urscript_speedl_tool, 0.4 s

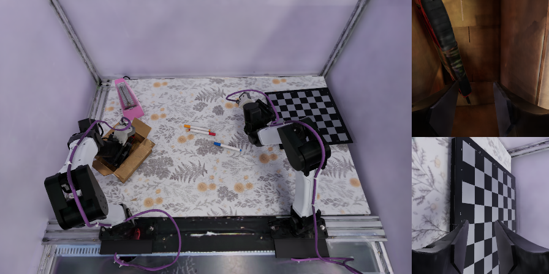R 267 875 647, 41 32 86, 53 -85 6, 34. L -340 886 428, 34 86 37, 79 -5 -61, 41. Camera 958, -1 86 51, 100 1 0

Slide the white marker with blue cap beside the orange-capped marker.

speedl(in_tool([0.000, 0.000, 0.000, 0.00, 0.00, 0.00]), a=5) # right
rq_move(151) # right
speedl(in_tool([0.004, 0.001, 0.000, 0.00, 0.01, 0.00]), a=5) # left
rq_move(165) # left
